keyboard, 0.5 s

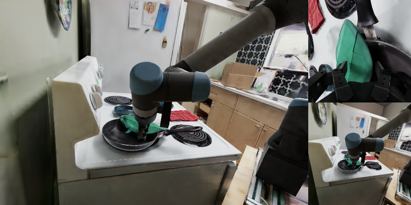R 6 280 521, 6 79 61, -8 62 -78, 55. Camera 323, 5 31 95, 99 -14 0

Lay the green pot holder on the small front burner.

> w5 x55
